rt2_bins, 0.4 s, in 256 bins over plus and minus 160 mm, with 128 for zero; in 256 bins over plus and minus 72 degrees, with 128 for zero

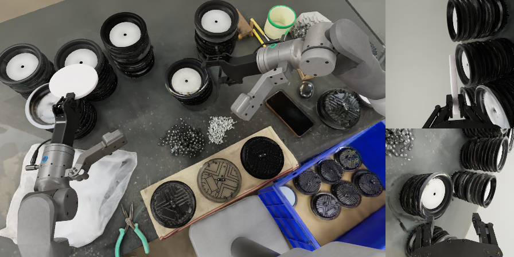R 556 -25 236, 50 55 -67, 45 49 74, 63. L 621 320 259, 92 -31 -24, -22 9 -97, 10. Camera 267 159 790, 30 -12 -95, -41 -91 -1

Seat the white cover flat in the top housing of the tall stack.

0 128 128 128 128 128 128 36 139 189 101 129 136 137 255
